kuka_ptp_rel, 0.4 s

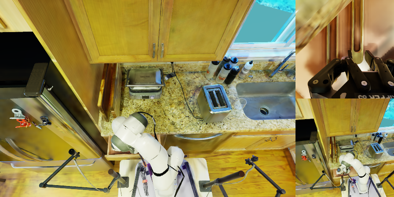R joints 58 37 -12 -141 -76 168 -12, 262 -258 -133, -22 -22 -95, -72 70 1, 30. Camera 126 175 1414, -1 -51 -86, -100 3 0

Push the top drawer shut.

PTP_REL {A1 -6.98, A2 -12.76, A3 6.40, A4 -7.84, A5 14.19, A6 -2.30, A7 -14.45}
GRIP(37.1)
